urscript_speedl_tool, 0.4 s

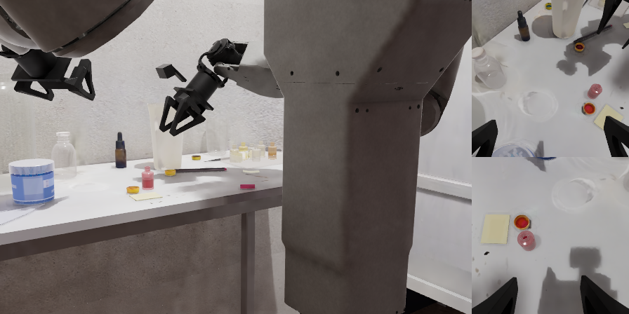R -146 122 1047, -58 74 -33, -51 -2 86, 51. L -315 42 913, 25 62 75, 95 0 -31, 89. Camera 245, 0 18 98, 100 0 0

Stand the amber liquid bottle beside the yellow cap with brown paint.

speedl(in_tool([-0.079, 0.036, -0.074, -0.11, 0.00, 0.11]), a=5) # right
rq_move(107) # right
speedl(in_tool([0.000, 0.000, 0.000, 0.00, 0.00, 0.00]), a=5) # left
rq_move(3) # left
